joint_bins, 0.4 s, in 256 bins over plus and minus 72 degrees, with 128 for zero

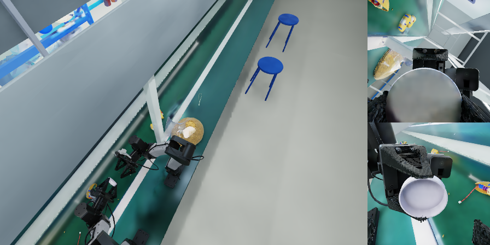R joints 5 70 21 27 -70 8, 245 -52 177, 25 96 -14, 83 -28 -47, 84. L joints -13 82 23 42 64 -104, 255 11 166, 19 -97 -13, 51 -1 86, 57. Camera -203 64 1147, 24 -49 -84, -90 -44 0

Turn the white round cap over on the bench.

128 128 128 128 128 128 225 128 128 128 128 128 128 127
